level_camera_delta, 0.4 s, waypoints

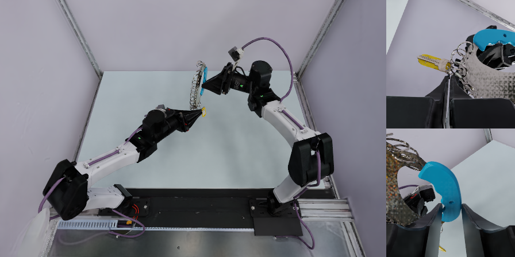R 43 620 574, -93 1 37, 34 46 82, 27. L 8 677 482, 69 16 71, -19 -91 38, 2. Camera 952, -1 85 52, 100 1 0

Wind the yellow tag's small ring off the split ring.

R496498494503500498473 L500502500506500492498
